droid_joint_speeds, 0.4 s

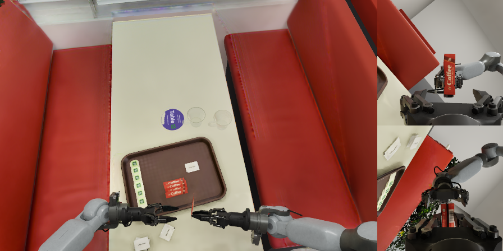R joints 21 32 -107 101 -64 -13 56, 339 -2 191, 7 100 5, -60 1 80, 24. L joints 44 -29 17 -97 -82 23 58, 341 63 190, 4 -100 4, -61 1 79, 89. Camera 61 -6 1308, 50 3 -87, 4 -100 -1

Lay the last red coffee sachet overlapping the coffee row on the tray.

[0.00, 0.00, 0.00, 0.00, 0.00, 0.00, 0.00, 1.00, -0.17, -0.10, 0.01, -0.01, 0.03, 0.19, -0.09, 0.46]
